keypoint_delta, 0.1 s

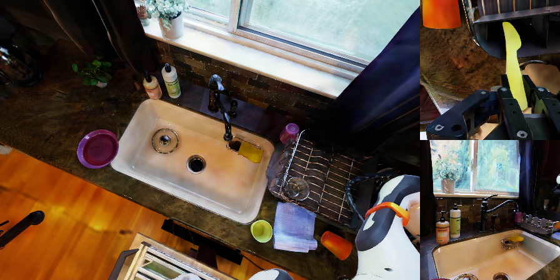R 612 691 -43, 21 97 -14, 55 0 83, 22. Camera 912, 1 94 33, 100 -1 0

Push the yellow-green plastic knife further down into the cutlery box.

R508504499504501522480501486
